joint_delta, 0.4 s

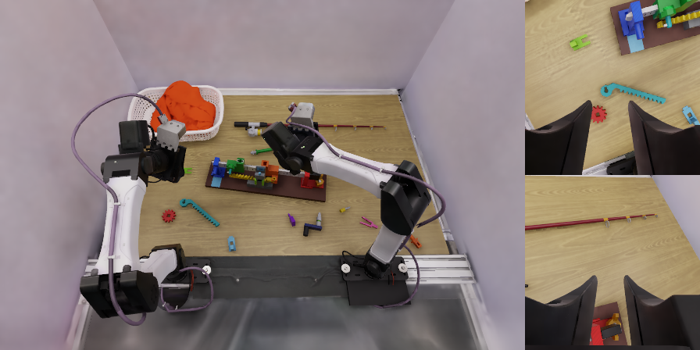R joints 48 100 78 -33 70 32, 366 -125 202, 83 -48 -30, -37 -86 35, 29. L joints 6 60 63 -57 19 23, 249 291 213, 60 -26 -76, -40 -92 0, 41. Camera -183 49 938, 49 -1 -87, -1 -100 1

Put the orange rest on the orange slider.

R462436487446374373501 L500500500500500500501
